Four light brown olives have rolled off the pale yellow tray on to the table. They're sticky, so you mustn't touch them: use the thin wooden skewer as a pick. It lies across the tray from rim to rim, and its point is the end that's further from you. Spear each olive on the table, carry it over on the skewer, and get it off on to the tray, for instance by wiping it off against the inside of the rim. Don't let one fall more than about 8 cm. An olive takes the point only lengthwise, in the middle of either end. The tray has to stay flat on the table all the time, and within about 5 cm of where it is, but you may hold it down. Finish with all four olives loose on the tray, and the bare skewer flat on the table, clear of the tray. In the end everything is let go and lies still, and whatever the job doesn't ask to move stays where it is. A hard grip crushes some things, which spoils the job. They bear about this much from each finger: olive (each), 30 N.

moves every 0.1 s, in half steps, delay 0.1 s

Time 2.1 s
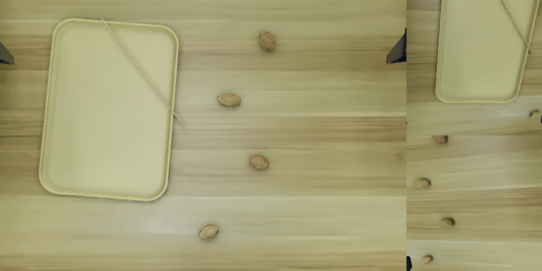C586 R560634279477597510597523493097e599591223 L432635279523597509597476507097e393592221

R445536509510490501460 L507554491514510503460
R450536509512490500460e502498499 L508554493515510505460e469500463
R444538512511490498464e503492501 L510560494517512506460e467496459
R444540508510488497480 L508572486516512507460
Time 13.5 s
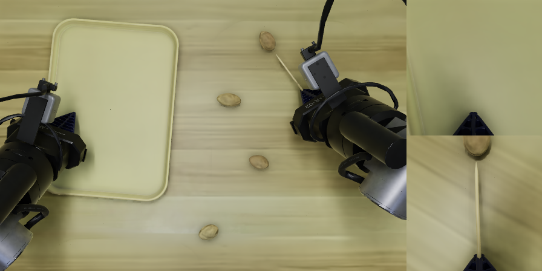C586 R539703282470584546584500554001e600611211 L442708274522577560594500466000e392628183

R491498520 L495516484
R487498522 L495516484
R486500520 L495516484
R488500519 L495516484
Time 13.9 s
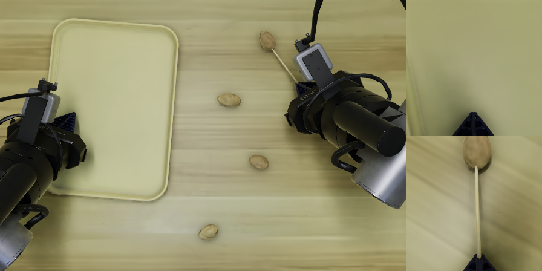C586 R536703286470583547584500554001e597612214 L442708274522577560594500466000e392628183

R490502518 L495516484
R490502518 L495516484
R491504517 L495516484
R492506514 L495516484
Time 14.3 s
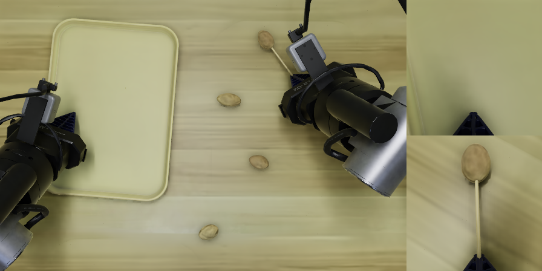C586 R535704289470583546584500554001e595613216 L442708274522577560594500466000e392628183

R492506514 L495516484
R489506513 L495516484
R492498507 L495516484
R497488502 L495516484
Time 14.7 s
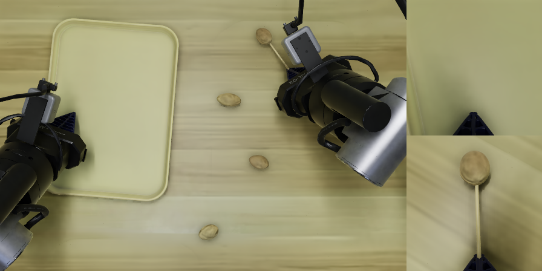C586 R533704292470583547584500554001e593613218 L442708274522577560594500466000e392628183

R498474501501500502499 L495516484
R501464502504500502499 L495516484
R499458503505500504499 L495516484
R499460503508500505499e519496484 L495516484
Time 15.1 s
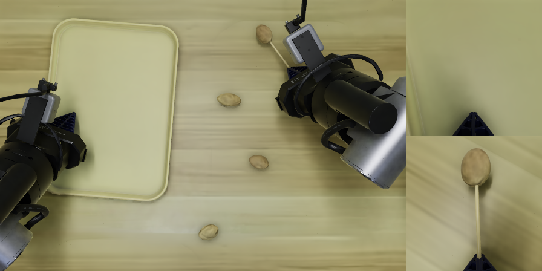C586 R533698292469582548584500555001e595612217 L442708274522577560594500466000e392628183

R501476502e511502487 L495516484
R501494497 L495516484
L495516484
L495516484
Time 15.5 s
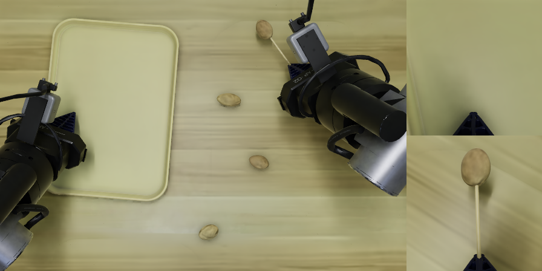C586 R532695292467581549584500555001e596611216 L442708274522577560594500466000e392628183

L495516484
L495516484
L495516484
L495516484
L495516484
R475502501500488500499 L495516484
R447502501501474502499 L495516484
R425500503502466503499 L495516484
R426502505504466502499 L495516484
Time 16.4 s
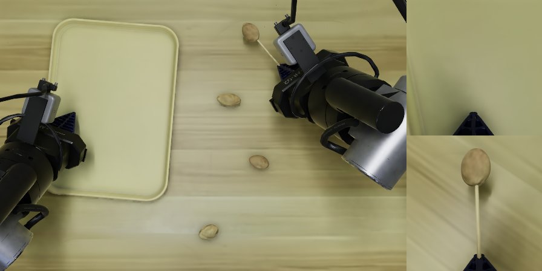C586 R524696292460580544575500567001e594611218 L442708274522577560594500466000e392628183

R454500504504478502499 L495516484
R454500504501480502499 L495516484
R438502505501472502499 L495516484
R446498507502478503499 L495516484
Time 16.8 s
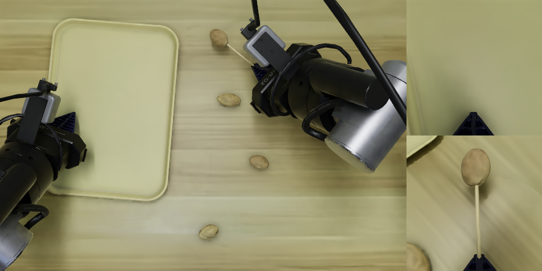C586 R512696292451579537560500580001e588611223 L442708274522577560594500466000e392628183

R454500509502478503499 L495516484
R440504508502472503499 L495516484
R444500508502480503499 L495516484
R454510509501482502499 L495516484
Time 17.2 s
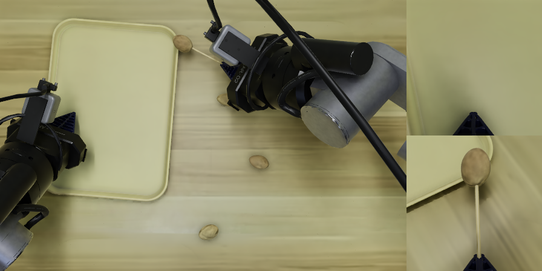C586 R502697293443577529546501589001e579613228 L442708274522577560594500466000e392628183

R450522509501474502499 L495516484
R461530509501482502499 L495516484
R490536511 L495516484
R509532504 L495516484
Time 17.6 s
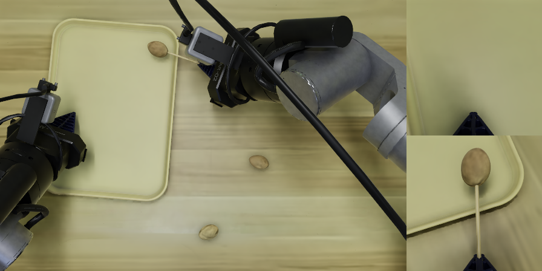C586 R496702294440577523535499594001e570616229 L442708274522577560594500466000e392628183

R511526496498498501499 L495516484
R520510495 L495516484
R523502491 L495516484
R526498489e528508484 L495516484
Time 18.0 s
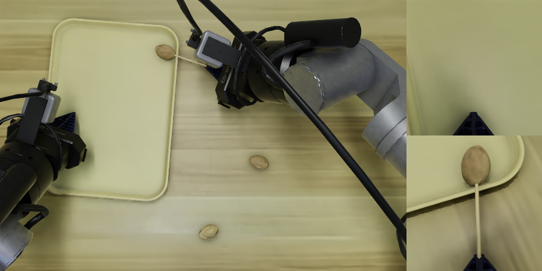C586 R499705293440577522534500594001e570618228 L442708274522577560594500466000e392628183

R525498487e528508484 L495516484
R525498487 L495516484
R524498490 L495516484
R516486493 L495516484
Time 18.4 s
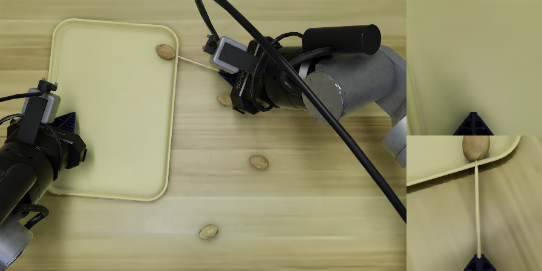C586 R505705291440577522534500594001e576618225 L442708274522577560594500466000e392628183

R509472495 L495516484
R497458499 L495516484
R490452503 L495516484
R489468504 L495516484
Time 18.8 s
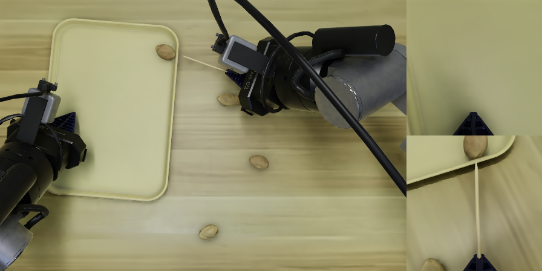C586 R506698290440577522535501594001e580616225 L442708274522577560594500466000e392628183

R496490500 L495516484
L495516484
L495516484
L495516484
L495516484
L495516484
L495516484
R523492491506492494499 L495516484
R545482482511484487499 L495516484
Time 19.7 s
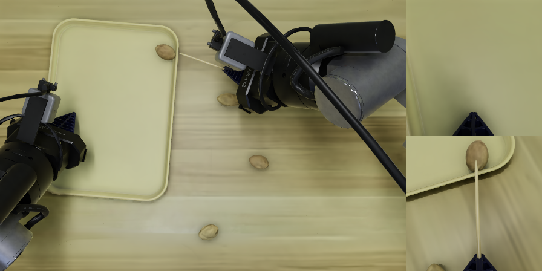C586 R507696290440577522532499595001e583613225 L442708274522577560594500466000e392628183

R560484471513480483499 L495516484
R558490465512480486499 L495516484
R549496469508484490499 L495516484
R544498472508486490499 L495516484
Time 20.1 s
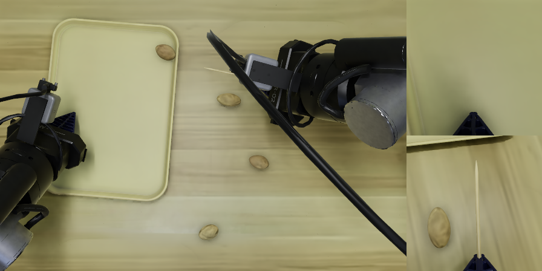C586 R519693285446581521519488597001e592608222 L442708274522577560594500466000e392628183

R539496475508486490499 L495516484
R536496479508488493499 L495516484
R529496483506490494499 L495516484
R518500487503494498499 L495516484
